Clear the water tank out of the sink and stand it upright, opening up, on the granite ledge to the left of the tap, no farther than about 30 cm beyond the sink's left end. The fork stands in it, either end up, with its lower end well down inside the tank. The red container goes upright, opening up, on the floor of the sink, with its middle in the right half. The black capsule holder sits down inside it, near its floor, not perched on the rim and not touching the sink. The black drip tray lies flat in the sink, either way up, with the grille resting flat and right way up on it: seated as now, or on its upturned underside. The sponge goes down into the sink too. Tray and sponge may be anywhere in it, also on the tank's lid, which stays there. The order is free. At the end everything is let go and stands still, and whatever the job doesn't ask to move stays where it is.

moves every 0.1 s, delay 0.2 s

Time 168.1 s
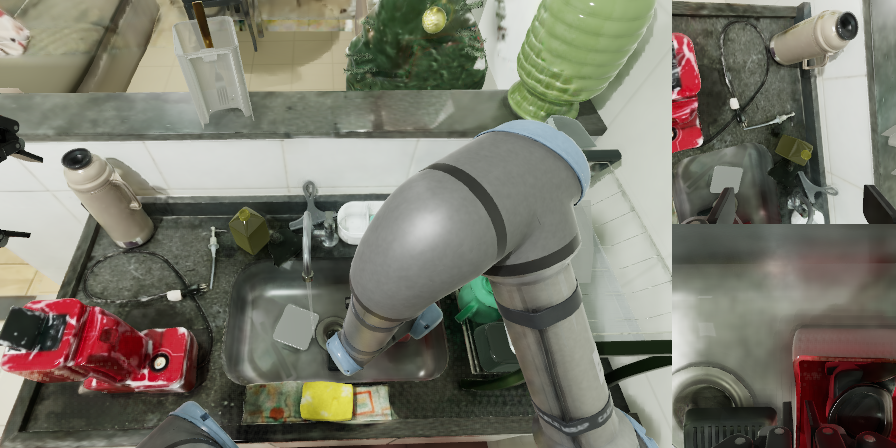C557 R527746342500600500600500503025 L412593322500589546509454589087

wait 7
R500494500
R500488500
R500482500
R499477500
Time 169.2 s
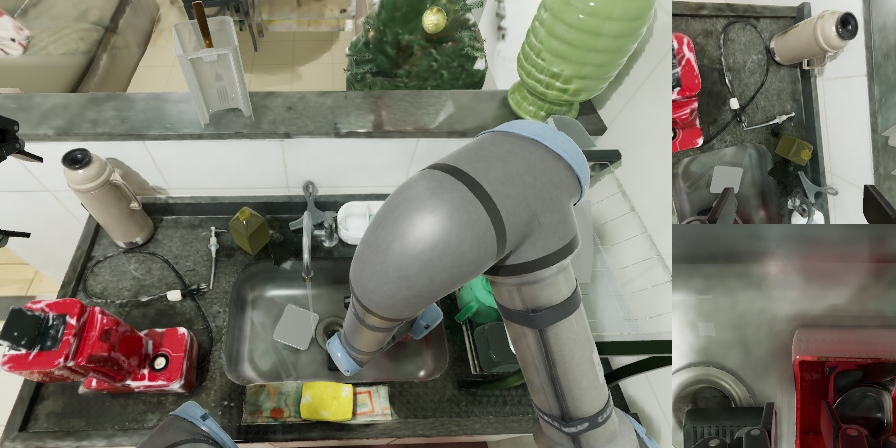C557 R527745342500600500600500503035 L412593322500589546509454589087

R499481500
R500480500500500500540
R501480500500500500540
R502478500500500500540
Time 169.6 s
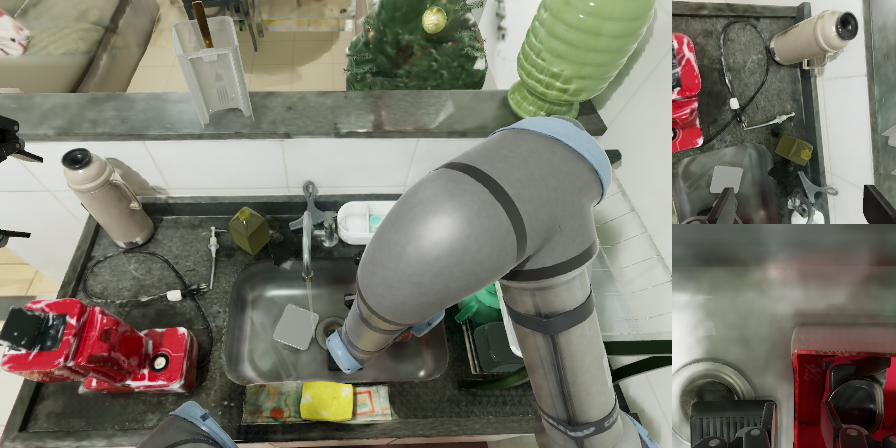C557 R527741342500600500600500503035 L412593322500589546509454589087

R503476499500500500540
R505476499500500500540
R506475498500500500530
R507476498500500500516
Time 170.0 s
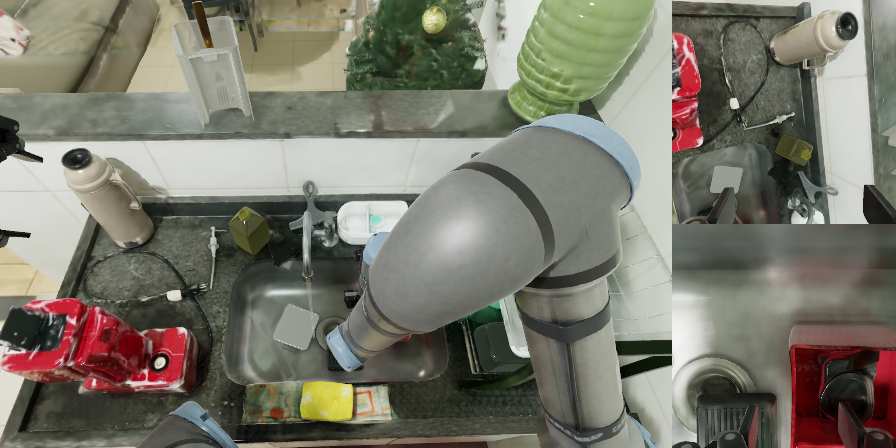C557 R528736342500600500600500503072 L412593322500589546509454589087

R508476498500500500513
R506481498500500500508
R505487499
R503492499
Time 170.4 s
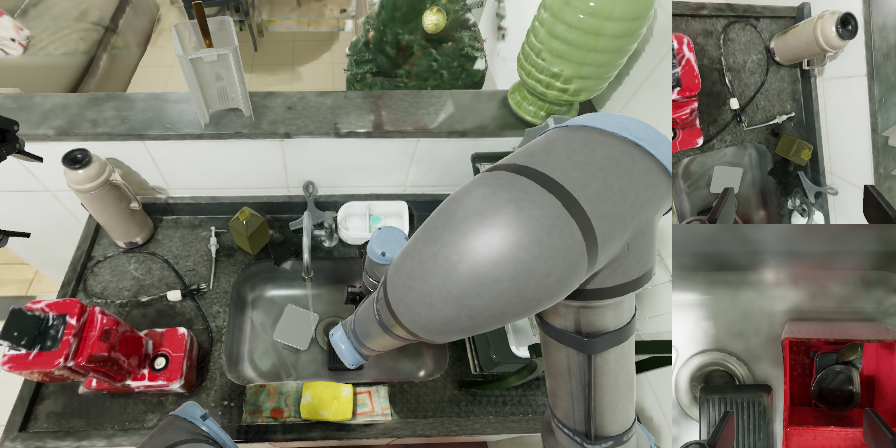C557 R529730341500600500600500503088 L412593322500589546509454589087

R501495500
R501497500
hold
hold
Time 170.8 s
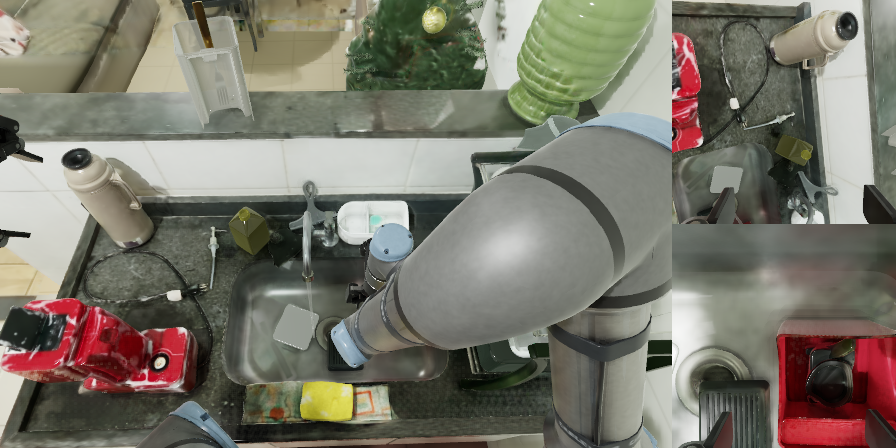C557 R530729341500600500600500502088 L412593322500589546509454589087

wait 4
R499497502
R499485509502500501500
R500467520504499501500
R501443532507499502500
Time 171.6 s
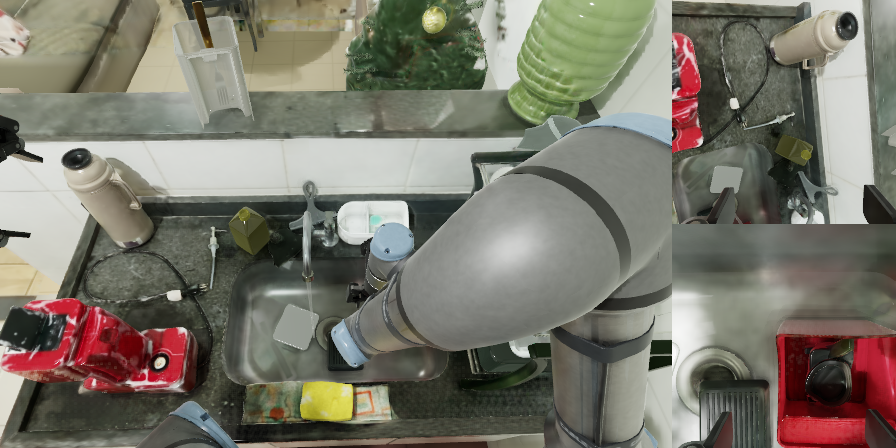C557 R530728341500600500600500503088 L412593322500589546509454589087

R505418541509499502500
R510392547511499502500
R519368548514500502500
R517391537511500502500
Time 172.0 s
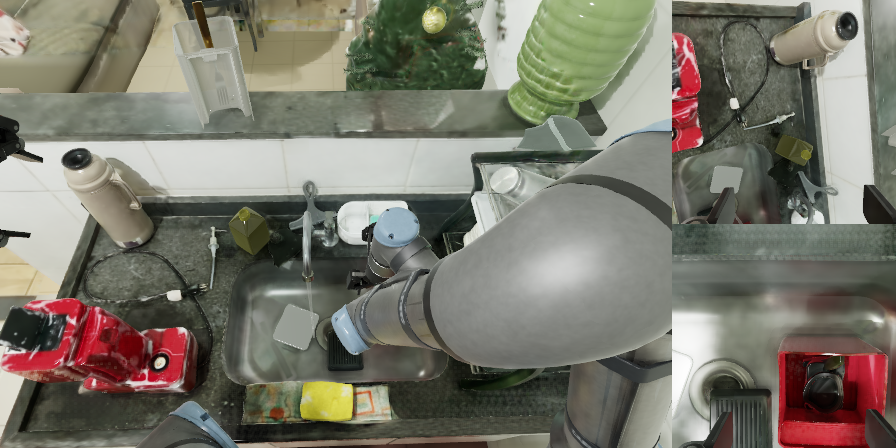C557 R530713349499600506600501503088 L412593322500589546509454589087

R526375531512500501500
R535361522514500501500
R531386514511500501500
R541368505513500500500
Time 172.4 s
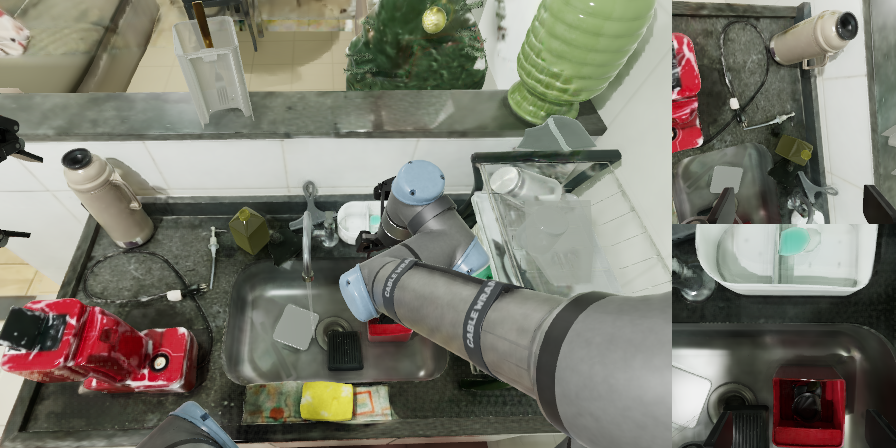C557 R535684359497599516600502504088 L412593322500589546509454589087

R532403500509500500500
R543384490511500500500
R554369476513501499500
R545392477511501499500
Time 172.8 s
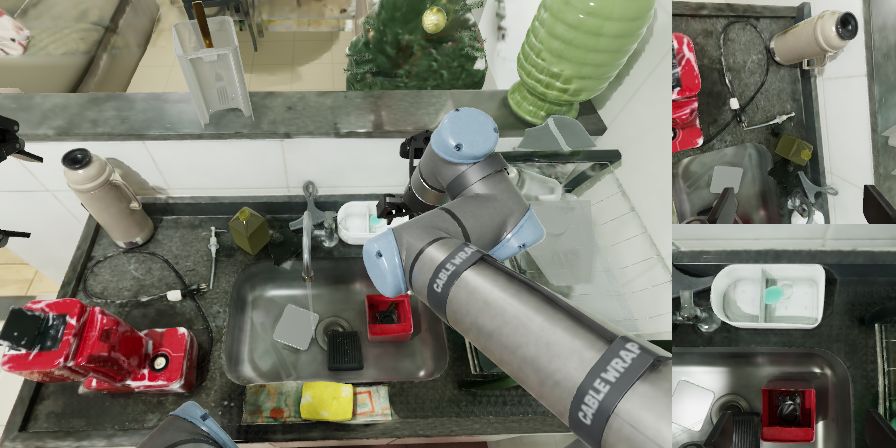C557 R544656360497597525600502504088 L412593322500589546509454589087

R554382464512501499500
R560381451513501499500
R548406458510501499500
R552405447511501498500
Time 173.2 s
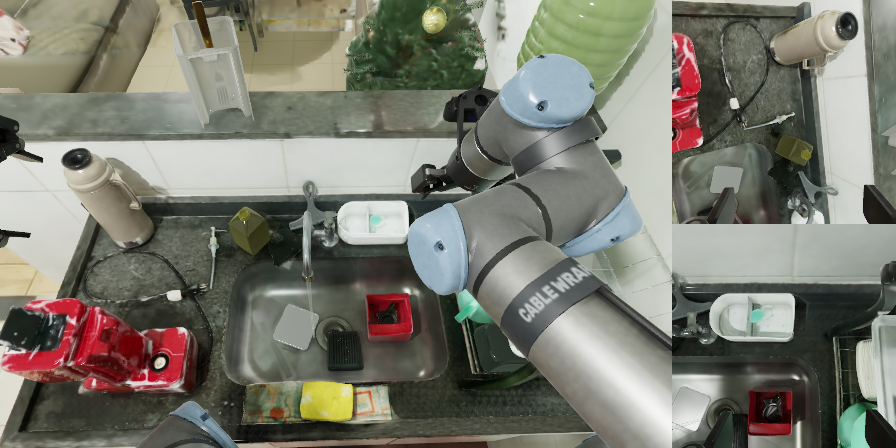C557 R556627354498594535600501503088 L412593322500589546509454589087

R552412441510501498500
R551418436510501498500
R547429439509501498500
R536447450507501498500
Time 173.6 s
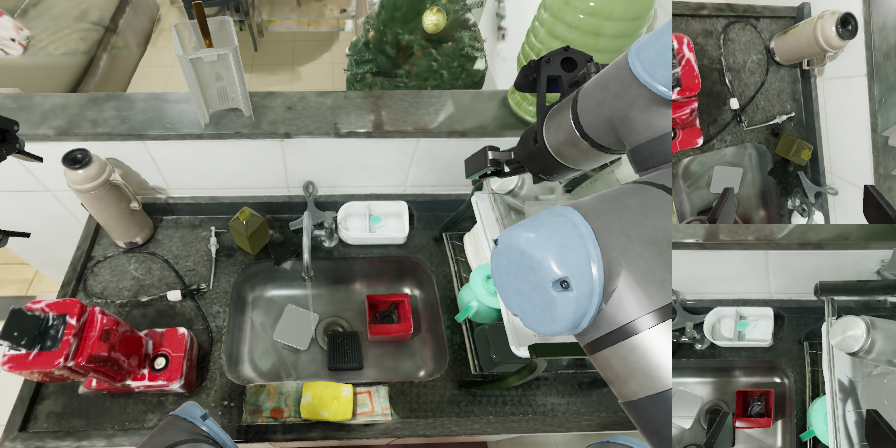C557 R569604341499590543600500503088 L412593322500589546509454589087

R524465466505501499500
R514480480
R507489490
R503495495
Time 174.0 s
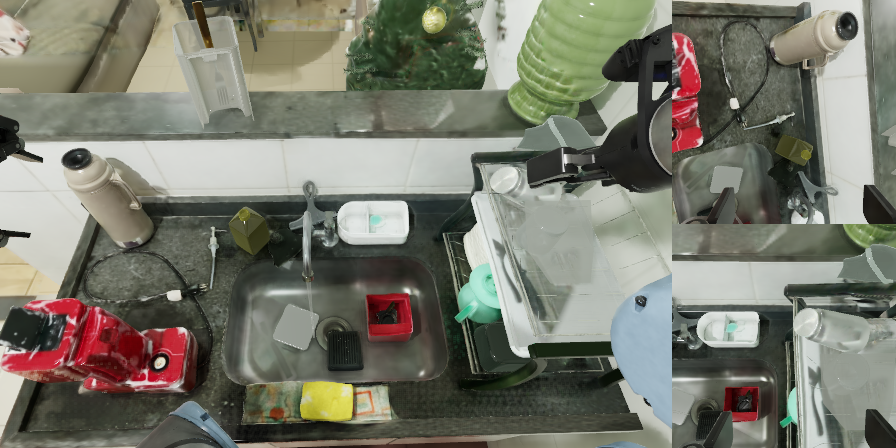C557 R577592330501588548600498502088 L412593322500589546509454589087

R501497498
hold
hold
hold
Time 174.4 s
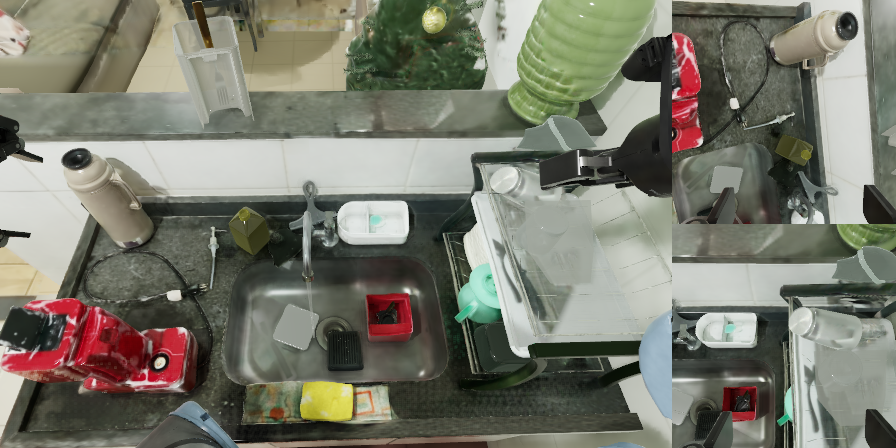C557 R578591329501587549600498502088 L412593322500589546509454589087

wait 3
L501503502
L505510506498500498500
L513523513496500496500
L523539521493501494500
L536556528490501491500
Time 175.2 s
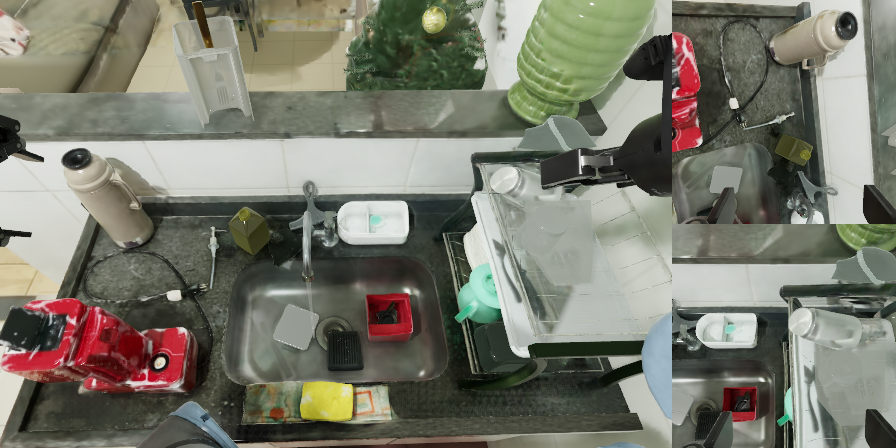C557 R578591329501587549600498501088 L413594323500589545508455589087

L551573532486501490500
L568589533483501490500
L586604529480501491500
L572584520484501494500
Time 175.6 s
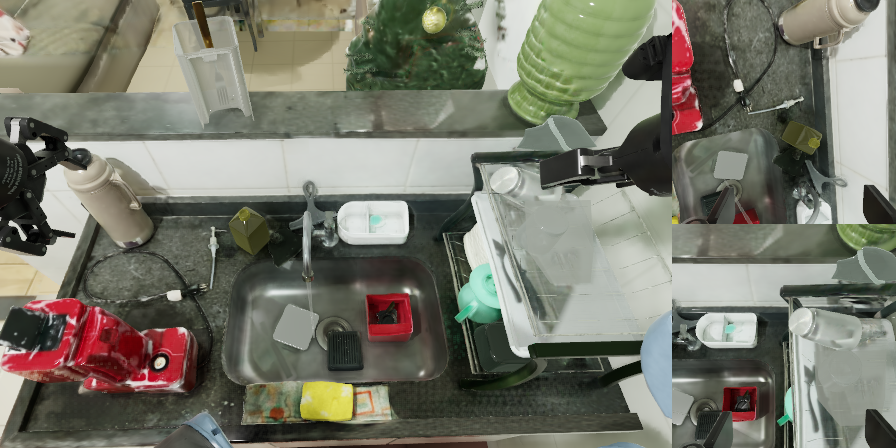C557 R578591329501587549600498501088 L422608330508592537506462592087

L584593511482501496500
L596601499481501498500
L578582496485501499500
L591594483483501502500
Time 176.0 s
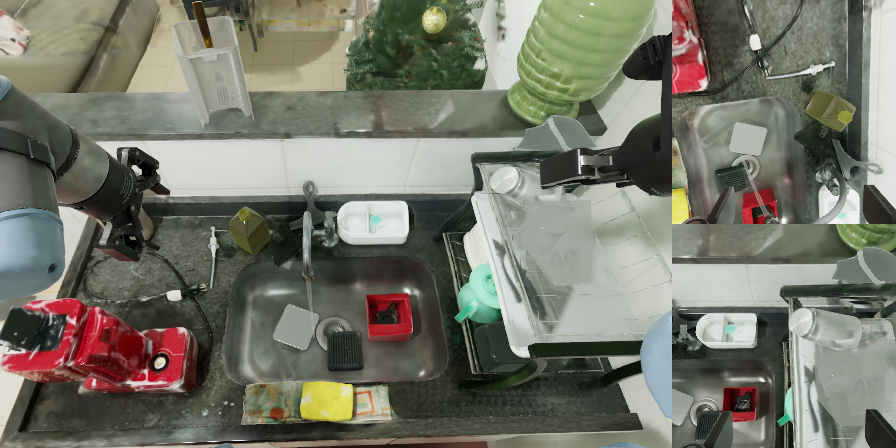C557 R578591329501587549600498501088 L441630335513596523505476597087

L599603466483501505500
L580583469486500505500
L587593453485501507500
L587597437486501510500
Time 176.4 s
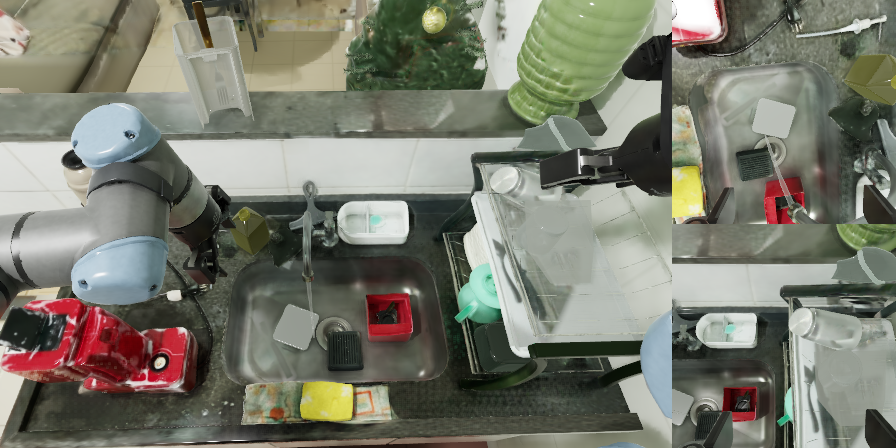C557 R578591329501587549600498501088 L463653331512599509506490599087

L568577446489501508500
L568582432490501511500
L562582422491501512500
L547564436493501510500
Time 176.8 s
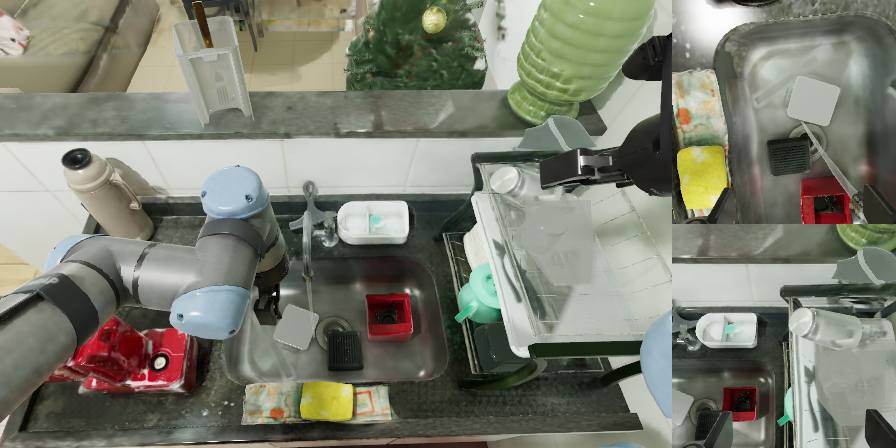C557 R578591329501587549600498501088 L482674319505600498507501600087

L542565429494501511500
L535561427496502511500
L529558427497502512500
L522551433498502511500
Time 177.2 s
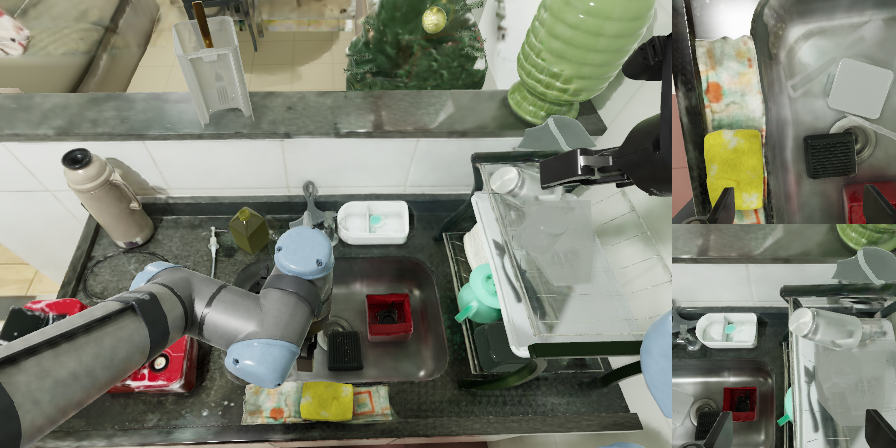C557 R578591329501587549600498501088 L495690303496600492507508599087

L514539447499502508500
L508526465499501506500
L504515479500501503500
L502508489
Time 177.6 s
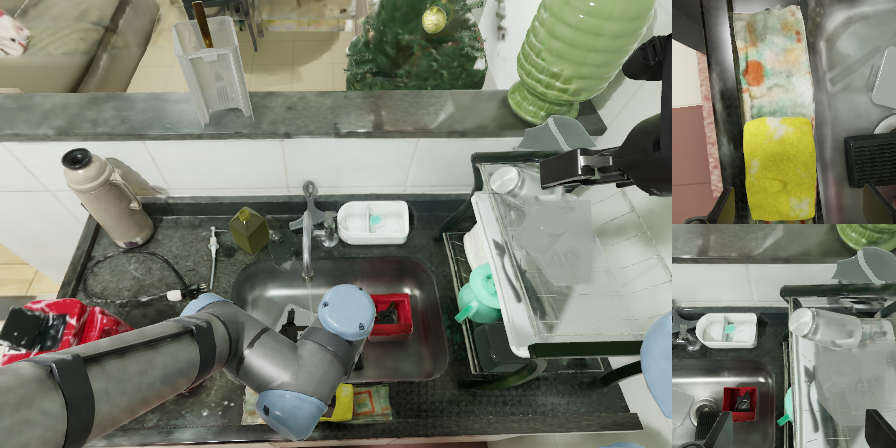C557 R578591329501587549600498501088 L500701288488599491508510599087

L501504494
L500502497
L500501498
hold
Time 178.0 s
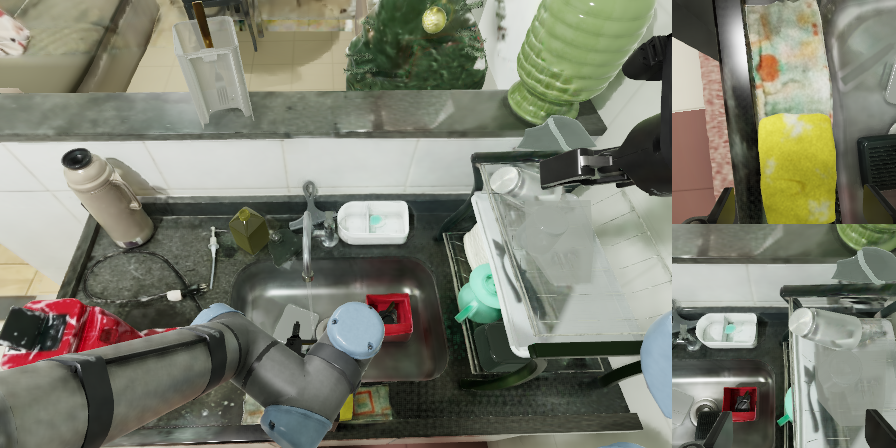C557 R578591329501587549600498501088 L500703285487599491508510599087

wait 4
L500506500
L499512500
L499518500
L499517500
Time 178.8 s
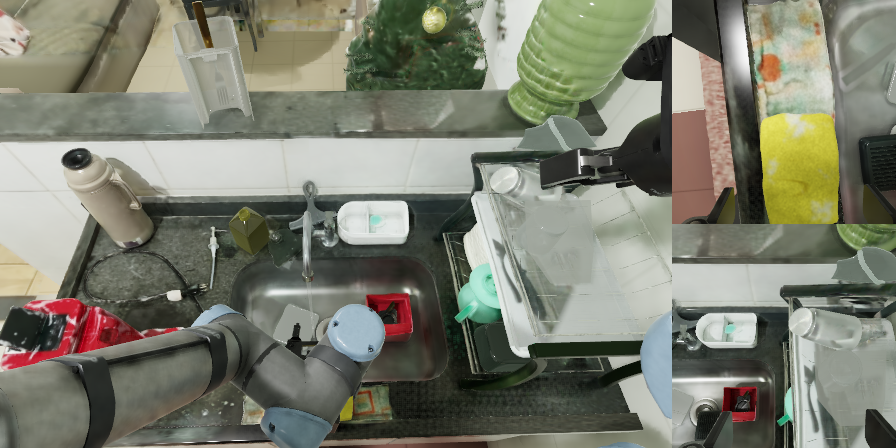C557 R578591329501587549600498501088 L500704285486599491509510599087

L499518500
L499519500
L499519500
L500519500
